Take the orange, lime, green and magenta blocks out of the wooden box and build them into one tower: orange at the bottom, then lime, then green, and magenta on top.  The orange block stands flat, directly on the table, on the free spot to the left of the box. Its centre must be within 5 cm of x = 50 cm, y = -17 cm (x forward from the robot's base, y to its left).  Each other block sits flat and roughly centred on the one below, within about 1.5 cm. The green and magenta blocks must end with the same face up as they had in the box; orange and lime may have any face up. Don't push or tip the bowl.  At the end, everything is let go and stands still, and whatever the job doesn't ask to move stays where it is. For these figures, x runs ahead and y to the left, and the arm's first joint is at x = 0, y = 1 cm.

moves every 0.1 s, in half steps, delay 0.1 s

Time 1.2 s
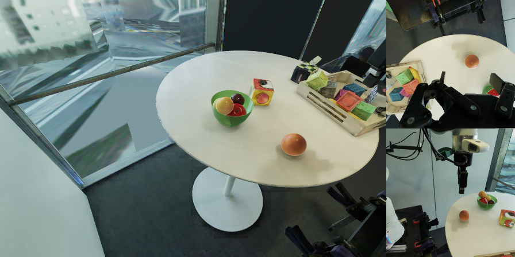C546 R603557341495600501402496482088e645460230

R560526564501540498500
R563526571501544498500
R555520566502540497500
R559522570501542498500
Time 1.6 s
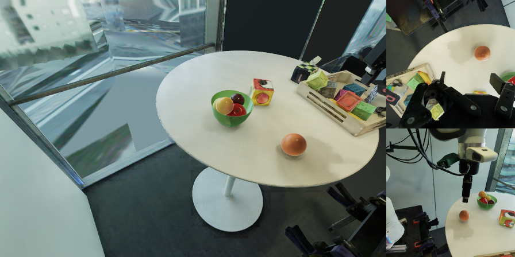C546 R611562349495600502400495501088e642459236

R561524574501544498500
R554520567501538498500
R559522570500540500500
R560524576502542501500
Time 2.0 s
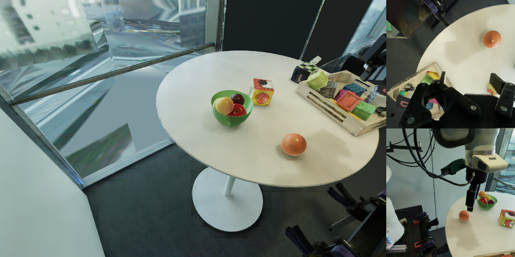C546 R619566356495600504402494520088e640458243

R553520569502538501500
R556524571502540504491
R555526573501542505491
R548524569501540507493
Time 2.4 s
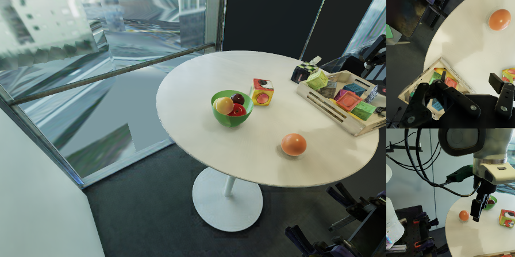C546 R627570365496600506408493538082e638457250

R553526572502540508500
R555528577502542508500
R554526575504540509500
R556530576503540511500
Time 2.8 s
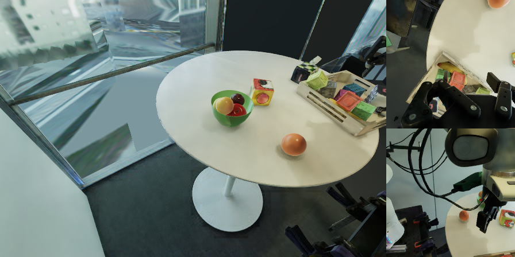C546 R635574373494599509416490554079e637458259

R557532578503540511500
R557534578503538511500
R542526563503528506500
R535528557503524506500
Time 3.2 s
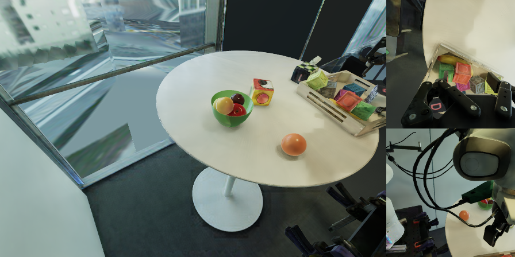C546 R643579381491599512428485567079e637460268

R526528547503520506500
R522526542503518506500
R522524538501516505500
R520520534501512505500
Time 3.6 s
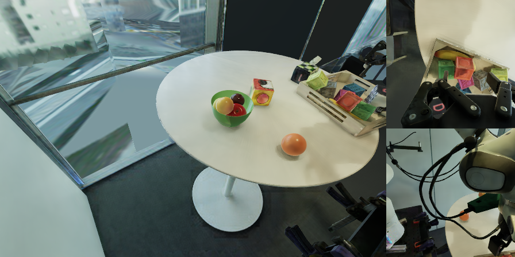C546 R646584386490598514434483573079e636461275

R516514532502510504500
R515512530502510504500
R514510529502508504500
R515510527502508504500
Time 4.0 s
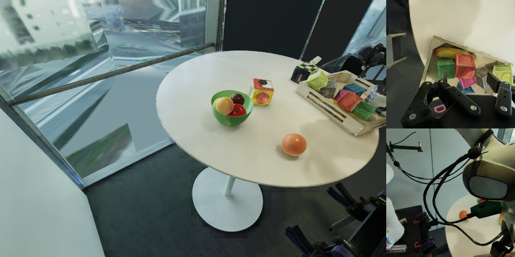C546 R648587389489598515438482576079e636463278

R515510527502508504500
R512506523502506504500
R510502519
R506498517
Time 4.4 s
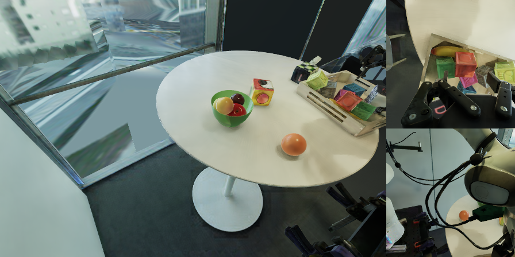C546 R649589390489598515440481578079e636464281

R505496515
R505494515
R505496512
R505498507
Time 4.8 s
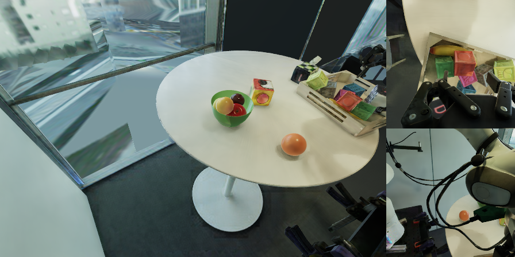C546 R650589391488598516441480578079e636464281

hold
hold
hold
hold
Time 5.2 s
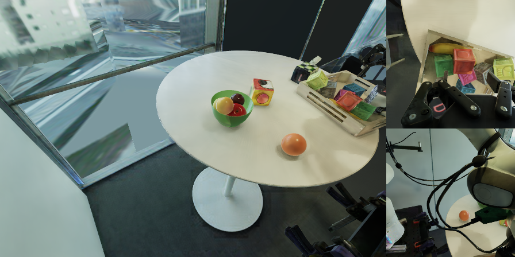C546 R650589392488598517441480578079e636464282

R497498498
R497498498
R497498498
R497498498
R497498498
R497498498
R494516499
R492534502
R490554506
R492570509
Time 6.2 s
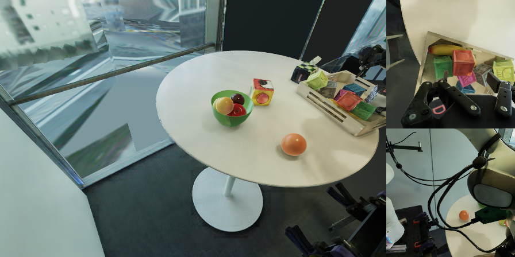C546 R649591392487598515441480578079e635465284

R497576514
R500576516
R503566518
R505556519
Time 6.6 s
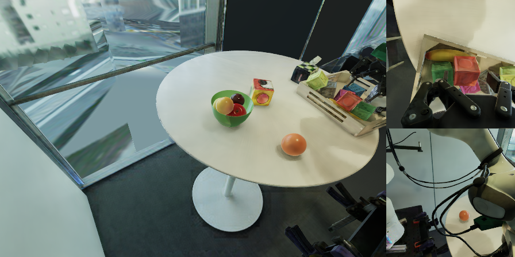C546 R647602392487598515441480578079e634468290

R505540519
R506528517
R508514514
R507506511
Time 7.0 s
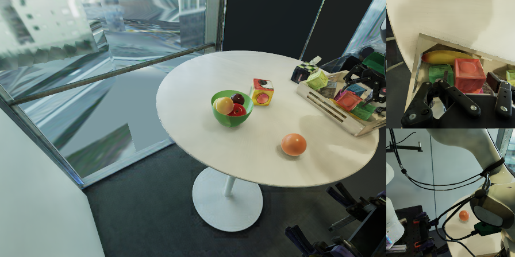C546 R646606394487598514441481578079e634471293

R508502509
R508502509
R508502507504500498460
R506502506504500498460
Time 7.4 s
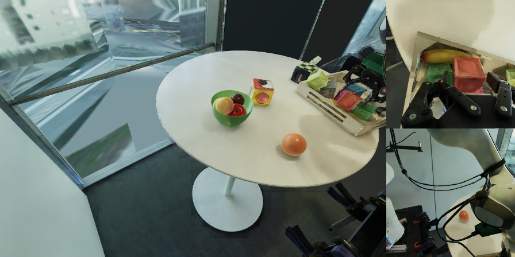C546 R647607394487598515441480578078e634471294

R503504502501500498460
R502502501501500498460
R501502498500500500460
R499500497500500500460
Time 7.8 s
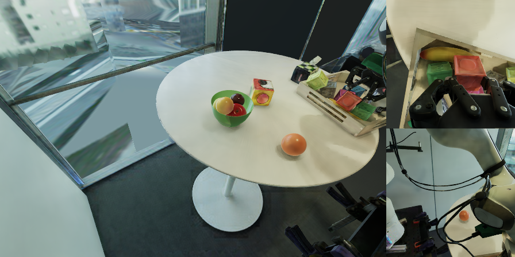C546 R648607395488598516441480578049e634471294

R499500497500500500460
R499500497500500500460
R499488497
R499474497
R499448497
R499424497
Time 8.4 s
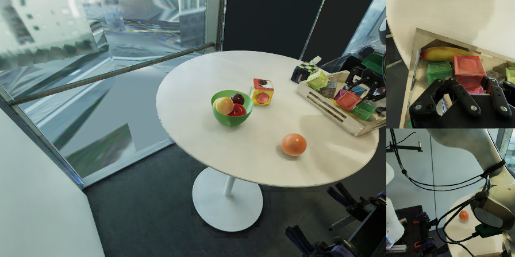C546 R648606395488598516441479578049e634471294

R499402495
R501392489
R501416487
R500444484494502499490
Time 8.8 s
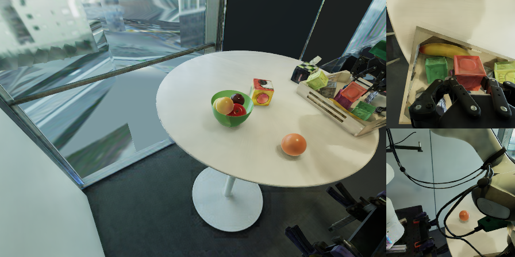C546 R648596397487597518440477577049e635468289

R501470482494502499490
R501486482492502498490
R503492483493502496490
R502490485493502496490
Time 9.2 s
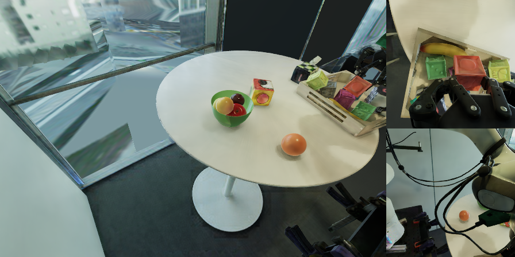C546 R647592397486597518440477577049e635466286

R501490489495504497490
R499488493
R500490496
R501494498
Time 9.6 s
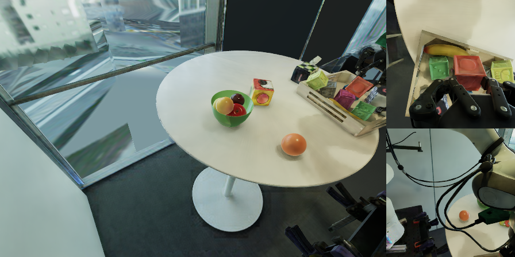C546 R647591395488598516440480578049e635466285

hold
hold
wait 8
R479506493502498497490
R458510485503498490490
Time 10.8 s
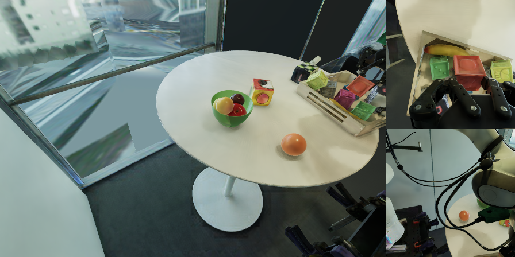C546 R648591395488598516441480578049e634466285

R433512476506498485490
R416512470509498480490
R423506470510498483490
R423502465511498481490
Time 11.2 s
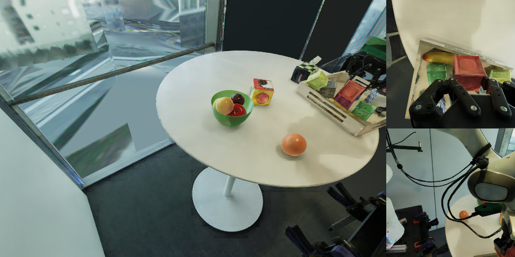C546 R639594392496599516438485577049e632465284

R428502466512500479490
R430502465513500477490
R421504464513500477490
R418504462513498477490
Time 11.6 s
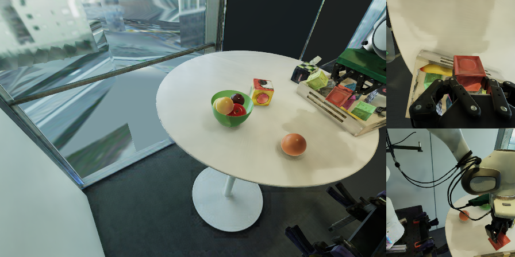C546 R627596388508598519435490576049e628464280

R420504466513498477490
R419506468512498479490
R419510468512498479490
R429510471508500482490
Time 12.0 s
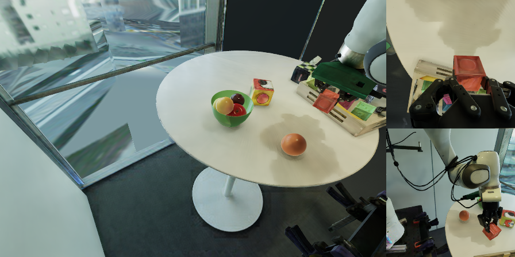C546 R614598382520595525433495574049e624464278

R437528473508500482490
R446540478505500482490
R463540488503500486490
R479548497502502492490
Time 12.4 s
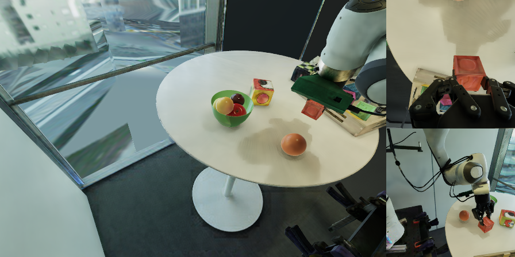C546 R604601377528592529432498573049e619464278

R491546508
R496542516
R494540519
R493536521
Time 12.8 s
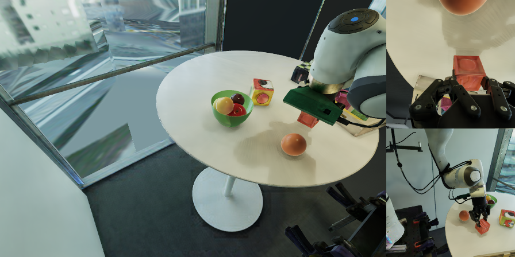C546 R602608375531591528433500574049e615467281

R491530520
R491522520
R489520519
R490520517
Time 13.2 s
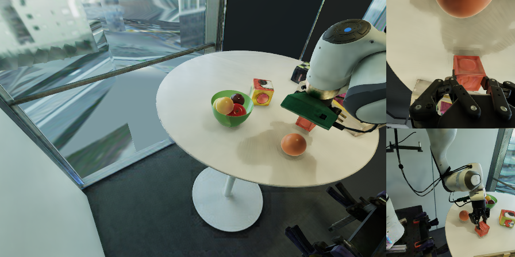C546 R603612375532591528433501574049e613469284

R490520517
R490518517
R490516517
R492512518
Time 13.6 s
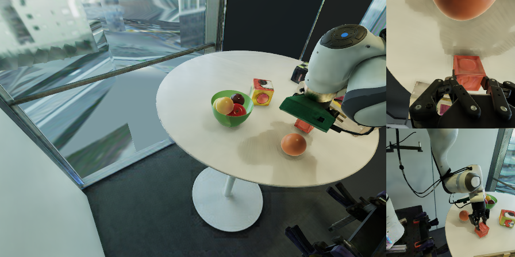C546 R602614375532591528433501574049e612470285

R492508518
R493504517
R491502516
R491502516
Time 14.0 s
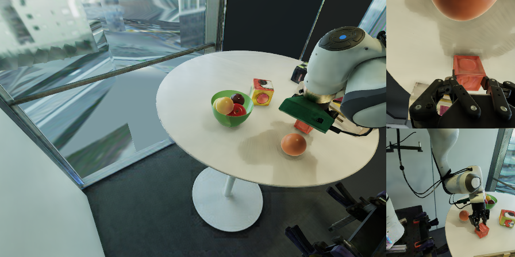C546 R602615375532591528433500574049e611470286

R492504514
R495504509
R497504505
hold
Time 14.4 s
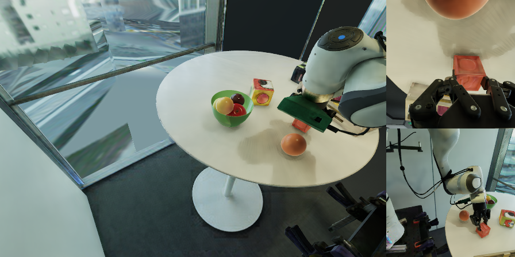C546 R601615377531591529433499574049e611471286

hold
hold
hold
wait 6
R501498498500500500530
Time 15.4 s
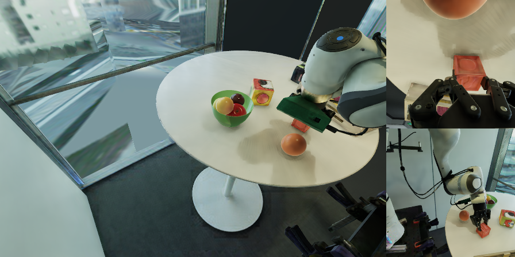C546 R601616377531590529433499574049e610471287

R501498498500500500530
R501498498500500500530
R501500498500500500523
R501496498500500500514
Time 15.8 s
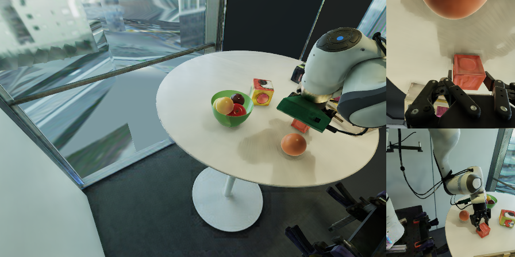C546 R601616377531590529433499574069e610471287

R501494498500500500506
R499478497
R499464497
R502444497
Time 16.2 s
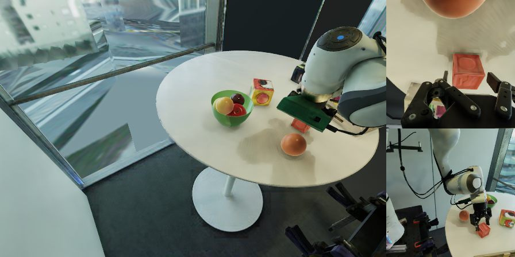C546 R601615378531590530433498574079e611471286

R504428493
R506420490487486502500
R507420488477472508500
R513428489470462513500
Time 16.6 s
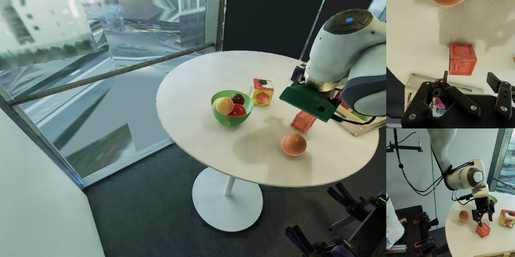C546 R601606380529590531431498572079e615468282

R524434495468456516500
R530448503469452514500
R534458510471448514500
R531470518472446512500
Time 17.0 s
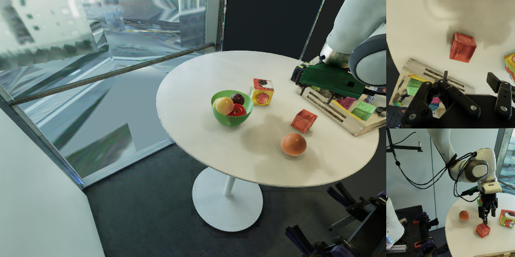C546 R604596383518595524418501557079e622464278

R529478526476444509500
R527484534479444509500
R527490538480442507500
R526498543483442506500
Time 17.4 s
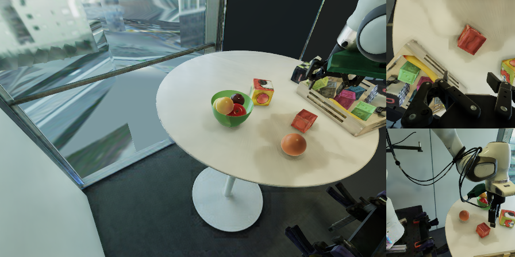C546 R610591387508598519406502533079e625463278

R526504547484442504500
R524508551486442504500
R524510551488440505500
R523510552493440505500
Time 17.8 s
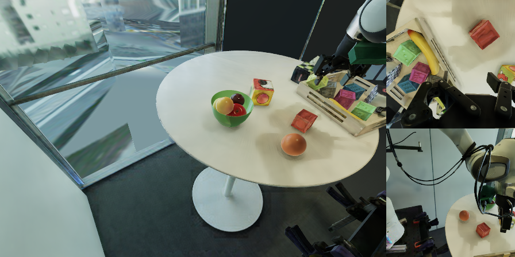C546 R616589393504599516400503506079e627465281

R523508552494440506500
R523508552497442505500
R523506552499442506500
R522506554502442508500
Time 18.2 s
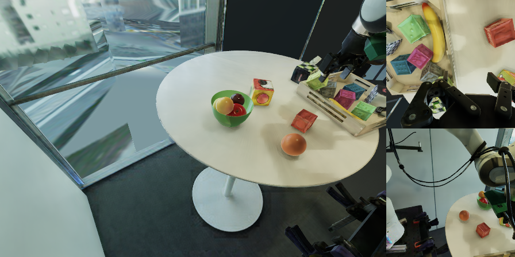C546 R622589400500599516403504477079e628467286

R522506554504442509500
R523506557507442511500
R524506560512442511500
R524506562517444514500
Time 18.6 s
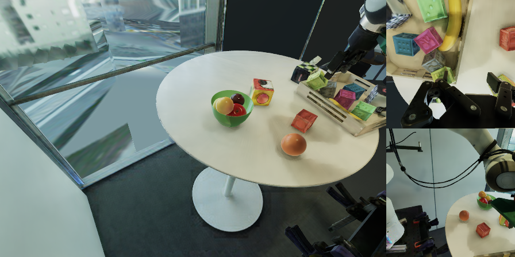C546 R628588408493598518414503449079e632469290

R525508565521446516500
R525510565522450517500
R523514564522454517500
R516514557519462515500
